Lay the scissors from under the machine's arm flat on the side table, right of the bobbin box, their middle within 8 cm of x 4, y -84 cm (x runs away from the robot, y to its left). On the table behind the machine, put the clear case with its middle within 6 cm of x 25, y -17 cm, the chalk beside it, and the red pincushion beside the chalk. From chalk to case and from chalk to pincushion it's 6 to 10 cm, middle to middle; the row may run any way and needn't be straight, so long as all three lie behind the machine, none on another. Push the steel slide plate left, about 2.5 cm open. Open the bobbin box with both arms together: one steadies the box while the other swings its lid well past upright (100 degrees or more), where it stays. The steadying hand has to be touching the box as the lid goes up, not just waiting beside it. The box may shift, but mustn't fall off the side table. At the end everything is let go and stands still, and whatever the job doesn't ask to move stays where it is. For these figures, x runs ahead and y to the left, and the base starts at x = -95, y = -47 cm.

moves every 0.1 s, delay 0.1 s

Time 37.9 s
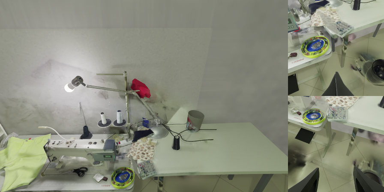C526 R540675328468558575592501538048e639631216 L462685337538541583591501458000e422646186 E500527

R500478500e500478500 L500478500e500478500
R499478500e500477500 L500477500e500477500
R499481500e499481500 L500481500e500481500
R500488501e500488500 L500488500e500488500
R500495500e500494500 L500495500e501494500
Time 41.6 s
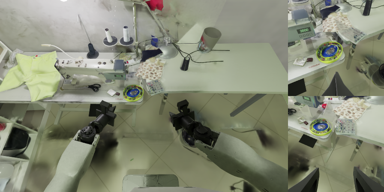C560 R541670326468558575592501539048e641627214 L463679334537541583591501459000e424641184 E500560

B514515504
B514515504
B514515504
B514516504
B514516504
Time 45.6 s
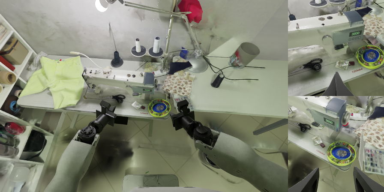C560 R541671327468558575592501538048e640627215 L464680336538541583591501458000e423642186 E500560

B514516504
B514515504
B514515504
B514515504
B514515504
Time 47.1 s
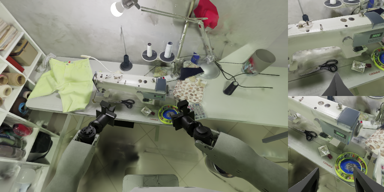C561 R535671323468558575592501538048e634628211 L457680333538541583591501458000e417642182 E500560

B514515504
B515515504
B515515504
B515516504
B514516504
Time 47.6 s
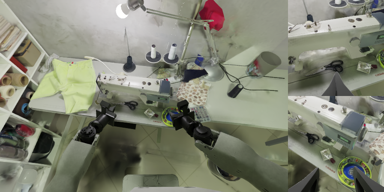C560 R537669330467558575592501539048e638626219 L459678338537541583591501459000e421640187 E500560

B514516504
B514515504
B514515504
B514515504
B514515504
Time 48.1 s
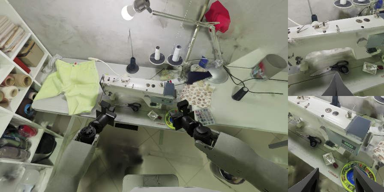C560 R540671331468558575592501539048e640627220 L462680340537541583591501459000e423642189 E500560

B515515504
B515515504
B515515504
B514515504
B514515504
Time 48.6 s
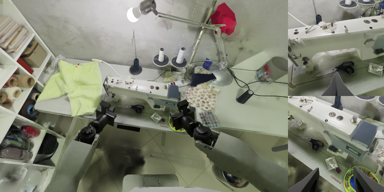C560 R538669328468558575592501539048e638626216 L460678336537541583591501459000e421640186 E500560

B514515504
B514515504
B514515504
B514515504
B515515504
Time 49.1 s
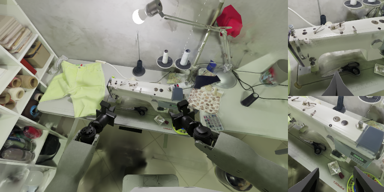C560 R535667325468558575592501539048e634623213 L457676334538541583591501458000e417638184 E500560

B515515504
B515515504
B514515504
B514515504
B514515504
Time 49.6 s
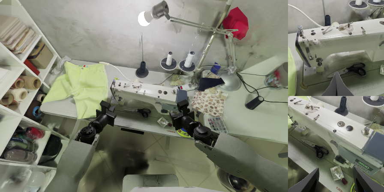C560 R538667325468558575592501539048e638623214 L460676334537541583591501459000e421638183 E500560

B514515504
B515515504
B515515504
B515515504
B514515504
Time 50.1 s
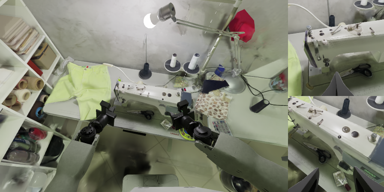C560 R538673327468558575592501539048e638630216 L460682336537541583591501459000e421644186 E500560

B514515504
B514515504
B514515504
B514515504
B514515504
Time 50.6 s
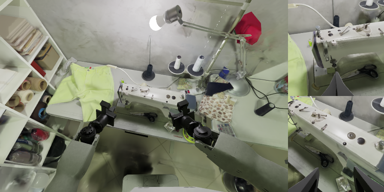C560 R535666321468558575592501538048e634622209 L458675331538541583591501458000e417637181 E500560

B515515504
B515515504
B515515504
B514515504
B514515504
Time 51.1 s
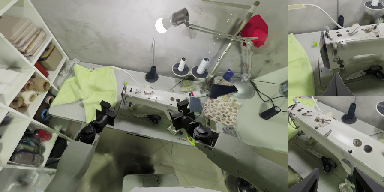C560 R535674325468558575592501539048e634630214 L457683334537541583591501459000e417645184 E500560

B514515504
B514515504
B515515504
B515515504
B515515504
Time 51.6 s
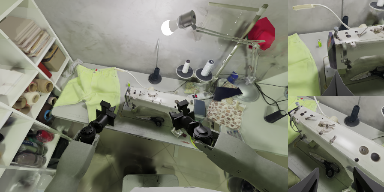C560 R537673326468558575592501539048e637629214 L460682334537541583591501459000e420644184 E500560

B514515504
B514515504
B514515504
B514515504
B515515504
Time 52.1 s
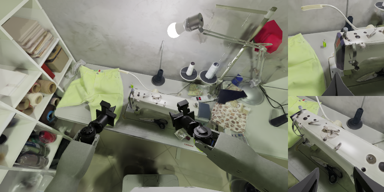C561 R542666327468558575592501538048e641622215 L464675336538541583591501458000e423637186 E500560

B515515504
B515515504
B514515504
B514515504
B514515504
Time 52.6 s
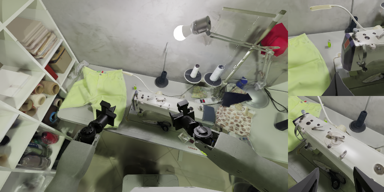C560 R537668327468558575592501538048e637624215 L460677336538541583591501458000e419639186 E500560

B514515504
B511511503
B508508501
B505504500
hold
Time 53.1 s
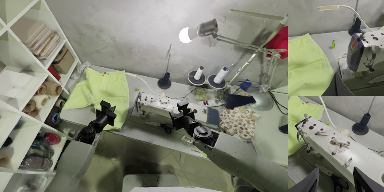C559 R538668330468558575592501539048e638625219 L460677339537541583591501459000e421639188 E500560

hold
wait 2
R499506498500503500500 L503508502499500500500
R499514496500506500500 L506517504497500499500
R495533490500513500485 L511538509493499499500
R491550483499517501485 L519551515491499498500
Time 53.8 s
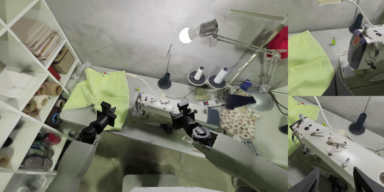C559 R540670331474557578595499533045e635627217 L460683339537544582591499460000e423640190 E500560

R487565477498521502476 L523561518489498498500
R486570476498523502486 L522562520489498498500
R489573482499524501481e425533465 L522563521489498498500
R488577485499524501490e416531468 L522564521489499498500
R491581494500522501487e415528479 L522560520490499498500
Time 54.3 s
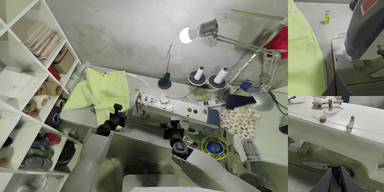C559 R537697324499557582600500502008e614640207 L470715346536558573592488463000e434646205 E500560

R491590499499520501495e414524492 L523557520491499498500
R492590509499514501500e423520507 L518540517494499498500
R494586518499509500500e432516521 L514525513496499499500
R494567518499505500500e448511523 L508507509
R495540520e464506522 L502502504
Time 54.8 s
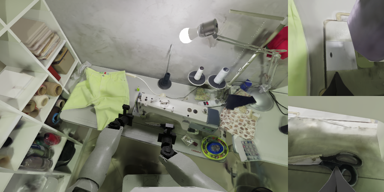C559 R537729325514558580599500483000e589648204 L478737352537566566593481467000e446649222 E500560

R496512514
R496497507
R500498502
hold
hold
